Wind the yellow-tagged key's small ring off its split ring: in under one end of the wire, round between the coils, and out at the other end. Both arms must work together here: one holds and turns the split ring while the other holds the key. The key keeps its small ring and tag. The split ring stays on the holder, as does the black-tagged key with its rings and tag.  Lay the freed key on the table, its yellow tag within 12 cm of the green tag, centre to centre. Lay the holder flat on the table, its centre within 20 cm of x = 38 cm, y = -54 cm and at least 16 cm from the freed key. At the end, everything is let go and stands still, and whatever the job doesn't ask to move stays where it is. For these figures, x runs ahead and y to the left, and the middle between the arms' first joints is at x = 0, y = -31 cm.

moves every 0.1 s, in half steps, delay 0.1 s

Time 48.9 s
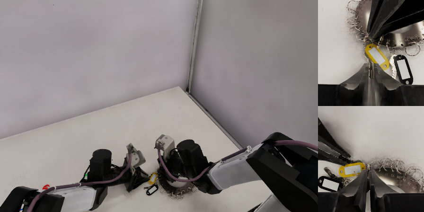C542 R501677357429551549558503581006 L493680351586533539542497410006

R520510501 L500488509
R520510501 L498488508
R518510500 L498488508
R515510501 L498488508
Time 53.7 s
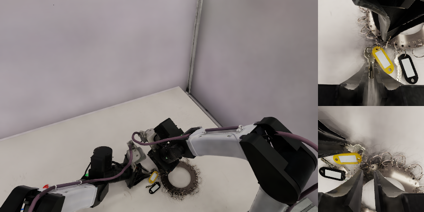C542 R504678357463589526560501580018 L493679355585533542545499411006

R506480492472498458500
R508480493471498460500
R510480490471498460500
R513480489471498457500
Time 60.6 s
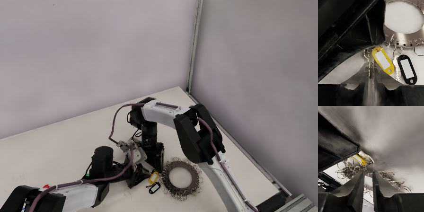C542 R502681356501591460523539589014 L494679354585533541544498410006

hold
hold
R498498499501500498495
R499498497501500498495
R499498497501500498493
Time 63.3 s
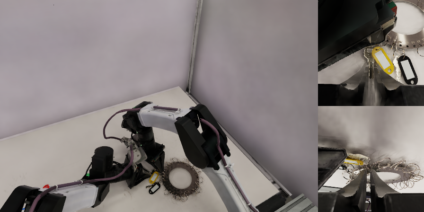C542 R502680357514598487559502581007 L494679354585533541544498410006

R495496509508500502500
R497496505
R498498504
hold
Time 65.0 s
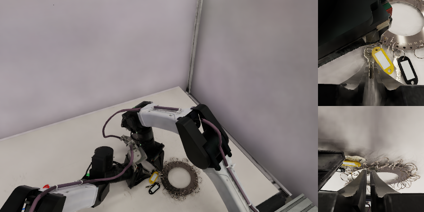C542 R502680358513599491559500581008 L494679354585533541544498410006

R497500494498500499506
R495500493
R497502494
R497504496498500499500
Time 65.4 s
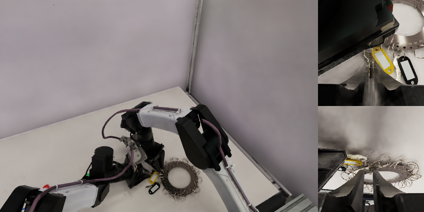C542 R502679357514599490558500581015 L494679354585533541544498410006

R498506499
R498506499497502496500
R498506499
R497508501
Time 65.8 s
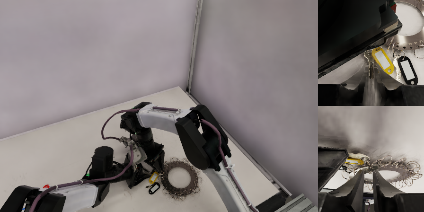C542 R502679357514598490558500581015 L494679354585533541544498410006

R500512500
R501514498
R500514500
R500514500
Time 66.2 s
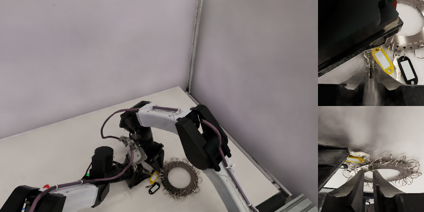C542 R501678357514598490559500581015 L494679354585533541544498410006

R500512500
R501508498
R501508498
R501508498
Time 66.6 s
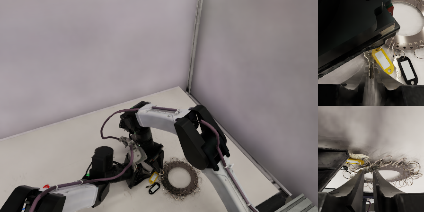C542 R501679357516598489559499581015 L494679355585533541544498410006

R501508498
R501506498
R502506501
R500506500
R500506500
R500502500
R500496500
R500496500500500500506
R500496500500500500506
hold
R501496503
R501496503
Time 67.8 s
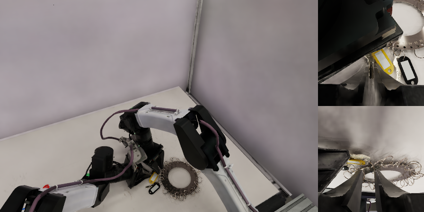C542 R501679357516598489559499581020 L494679355585533541544498410006

R501496503
R501496503
R501496503
R499500502
R500502500
R500504500
R502506501
R502508501
R500510500
R500510500
R500510500
R500510500
R500510500
R500508500
R503508499
R504508497
R504508497
R501508498
R503506499
R501506498
R501506498 L499500497500496500495
R500506496 L498500495500494500495
R498504495 L498500492500490500495
R497502494 L499502486498490499495
R496500491 L499502481498488499495
R494498490 L498496483498488499495
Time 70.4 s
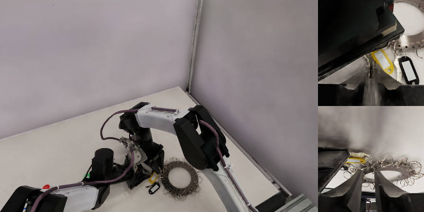C542 R501679357516598489559499581021 L494680354583532545547499412006

R493498487 L496494482497486501495
R491496486 L495492479496486500495
R491494486 L496492482495488502495
R491492486 L495492484496492500495
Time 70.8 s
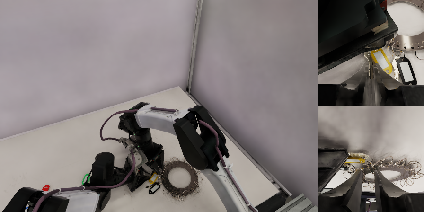C542 R501679357517598490558498581021 L494680353581532549552500414006

R490490488 L495492488496494500495
R488488489 L495492488
R487486491 L495492488
R487486491 L496492486
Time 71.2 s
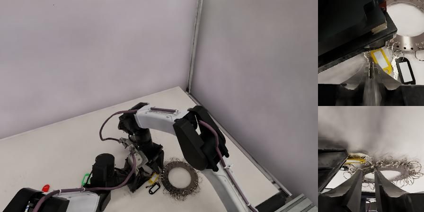C542 R501679357517598490558498581021 L494680353581532550553499415006

R489486492 L497492489
R489486492 L497494494
R490486493 L496496498
R489486494 L498498499
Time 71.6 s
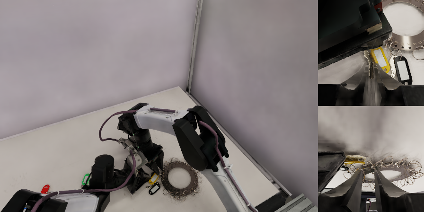C542 R501679356517598490559498581021 L493679352580532551554498416006

R491486495
R496486498
R503490499 L500496500
R504492500 L500496500
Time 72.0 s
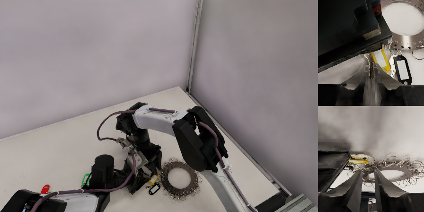C542 R499679355515598489559500581021 L493680352580533551554498416006

R504494500 L500496500
R504494502
R503496504
R501496503
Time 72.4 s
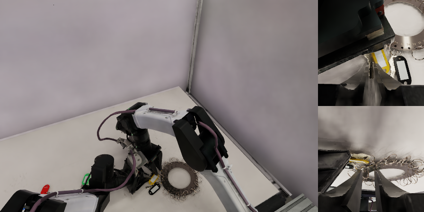C542 R499678355516598489559500581021 L493679352580533551554498416006

R501496503
R501496503
R501496503
R501496503
R499496502
R501496503
R499496502
R499496502
hold
R499496502
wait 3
R503496504499494502500
R504496505500490500500
R508496506500488500500
R509498505500484500500
R512498507500484500500
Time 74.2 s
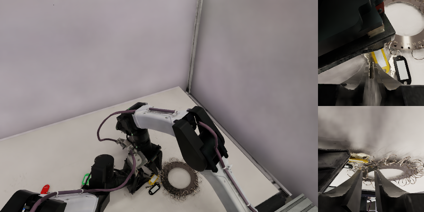C542 R500678355516598489556500583021 L493679351580533551554498416006

R513498505500482500500
R513502505501486498500
R512508502499490497500
R513514500500492496500
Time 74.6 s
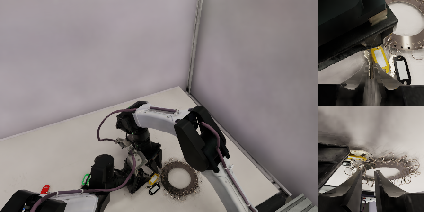C542 R500677356515598490552501586021 L493679351580533550554498416006

R512520499498494495500
R512522499500496496500
R512524499
R512526499
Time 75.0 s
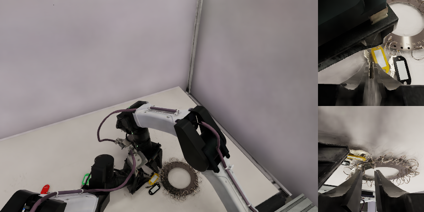C542 R500677356515598490551501586021 L493679351580533550554498416006

R509526500
R508522502
R507520504
R508518502
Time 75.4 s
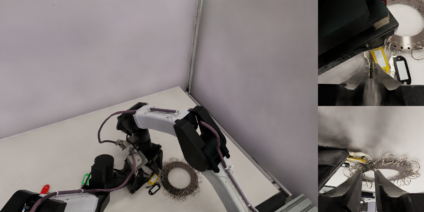C542 R500678356515598490551501586021 L493679352580533550554498416006

R508518502
R508518502
R508518502
R506514501
R504510502
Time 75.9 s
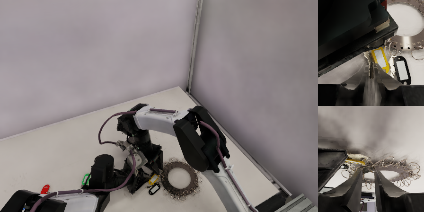C542 R501679356516598490551500586021 L493679352580533550554498416006

R504508502
R502508501
R502508501
R502508501
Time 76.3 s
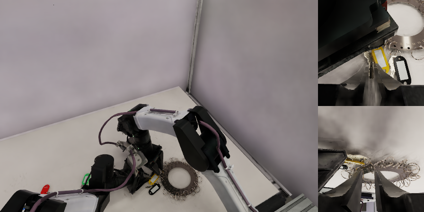C542 R501679356516598490550500587021 L493679352580533550554498416006

R502506501
R503506499
R503506499
R503500499 L502500501
R503496499 L505502503
R503490499 L504502505
R500484500 L504500505
R500484500 L503500504
R500486500 L503500504
R500486504 L505500503
R501486507 L503502504
R502486510 L503502504
R501486514 L503500504
R501486514 L503500504
R501486512 L503500504
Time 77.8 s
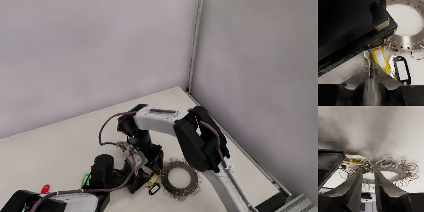C542 R501679357516598492549499587021 L494679351580533550554498416006

R501490507 L503500504
R500494504 L503502504
R501500503 L502504501
R503508499 L501506498
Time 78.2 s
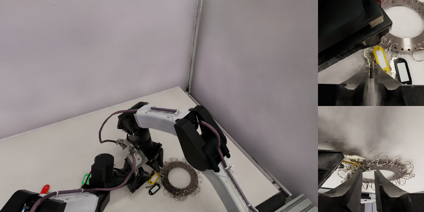C542 R501678358516598492549499587021 L494678352580532551554499416006

R505512496495502497500 L501508498
R503516495 L501508498
R503516495 L499508497
R502516496 L499506497
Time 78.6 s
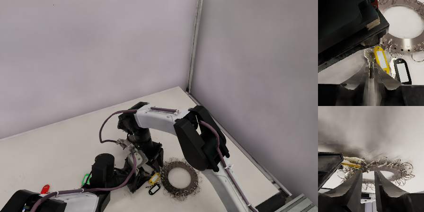C542 R501679358516598492549499587021 L494678352580532551554499416006

R502514496 L498506499
R502512496 L498506499
R502512496 L499506497
R502512496 L498504499
R502512496 L500504500
R502510496 L500504500
R500508496 L500504500
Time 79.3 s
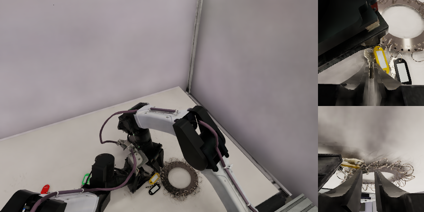C542 R501680358517598491549499587021 L494678352580532551554499416006

R499506497 L500504500
R499504497
R499502497
hold
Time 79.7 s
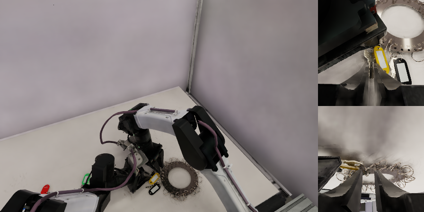C542 R502680358517598491550499587021 L494678352580532551554498416006

hold
hold
hold
hold
hold
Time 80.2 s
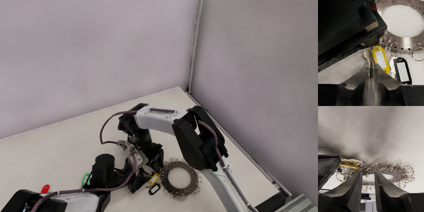C542 R501681358517598491550499587021 L494679352580533551554498416006

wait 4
R500500496500500500495
R498502492500500500495
R498502487500500500493 L499500497
R493498487 L497500496
R490494490502500501495 L497500496
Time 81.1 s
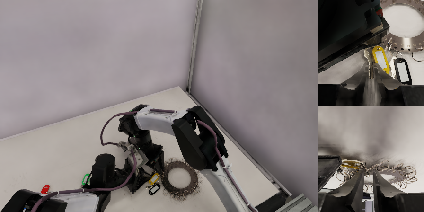C542 R503681357518598489550500587015 L494679352580533551554498416006

R488492493 L497500494
R488492493 L497500494
R488492493 L497500494
R488492493 L497500494
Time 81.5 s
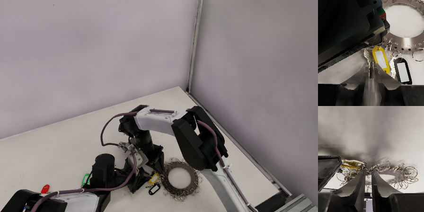C542 R503681357519598489550500587011 L494679352580533551554498416006

R488492493 L497500494
R489492494 L497500494
R494492499 L497500494
R496492503 L497498496
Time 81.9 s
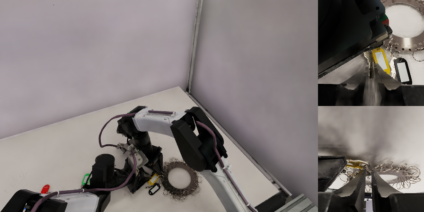C542 R501681356519598489550500587011 L494679352580533550554498416006

R498492504503500504495 L498494499
R498492504503500504495 L499492502
R498492504503500504495 L499492502
R498492504503500504495 L500492500
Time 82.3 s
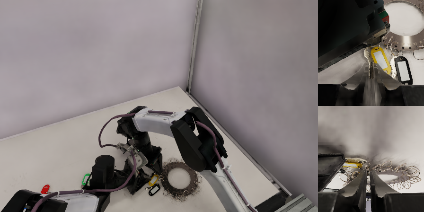C542 R501681356519598489550500587007 L494680351580533550554498416006

R498492504503500504495 L499492502
R498494504501500503495 L499492502
R499496502502500501504 L499492502
L499492502
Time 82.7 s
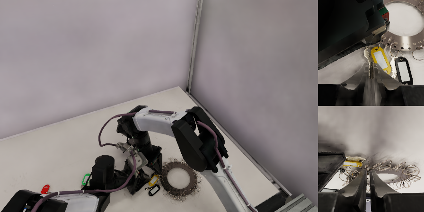C542 R501681356518598490550500587007 L494680351580533550554498416006

L500492500
L502492501
L502492501
L501492503
L499494502
L502496501
L502498501
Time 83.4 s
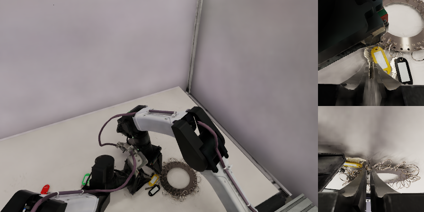C542 R501681356517598490550500587007 L494679351580533550554498416006

hold
hold
hold
R502500501500500500514
R500500500500500500505
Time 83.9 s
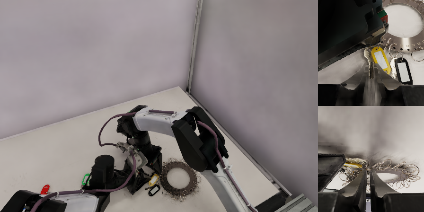C542 R501681356517598490550500587008 L494679351580533550554498416006

R499500497
R499502497500500500494
R496502498
R496502498
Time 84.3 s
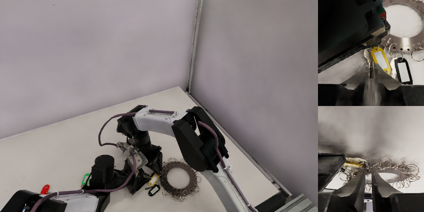C542 R501680356517598491550500586011 L494679351580533550554498416006

R496500498
R496500498
R496502500
R496502500
R496500500
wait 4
R496502503
R495502504
R496504503498500499495
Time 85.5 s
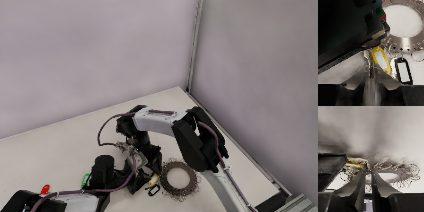C542 R500680356516598491550499587011 L494679351580533550554498416006

R500506500498500499495
R505508496496500495495
R506510494496500495495
R506510494496500495495
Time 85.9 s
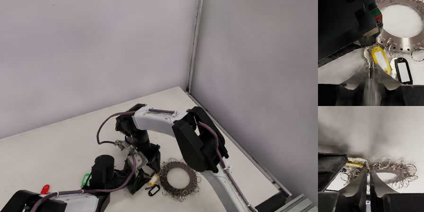C542 R499679357515599492550499587006 L494679351580533550554498416006

R506512494496500495495
R497512501502500505504 L497498501
R487512507509500516500 L497500501
R485508510517500532500 L496500500
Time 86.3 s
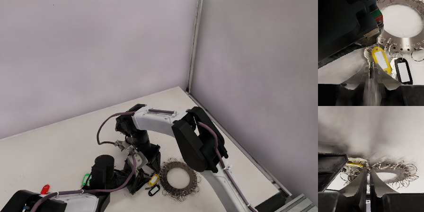C542 R499680356516598492550499587006 L494679351580533550554498416006

R483506511523500542500 L494500499
R482504513526498550500 L495500497
R475502516528498553500 L495498497
R474500515527496555500 L493500496
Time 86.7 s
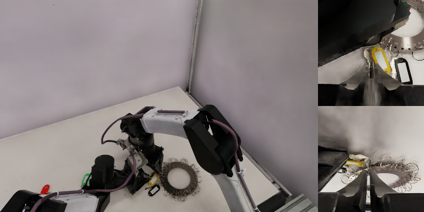C542 R500679355501600503550497586006 L494679351580533550554498416006

R472498519528496558500 L491500495
R471496521528496558500 L489500494
R470496523530496559500 L489500494
R469494524532494560500 L488500493
